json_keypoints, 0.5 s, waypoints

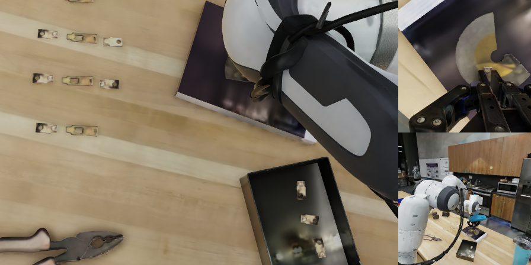R 607 -77 34, 1 -2 -100, -61 79 -3, 11. Camera 297 206 695, 27 -27 -92, -7 -96 26
{"arm": {"points": [605.3, -74.3, 154.4, 616.4, -89.6, 34.8, 597.5, -64.8, 34.0]}}

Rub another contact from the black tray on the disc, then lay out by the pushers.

{"arm": {"points": [600.3, -80.9, 151.4, 597.5, -90.8, 31.5, 602.9, -71.6, 31.4]}}
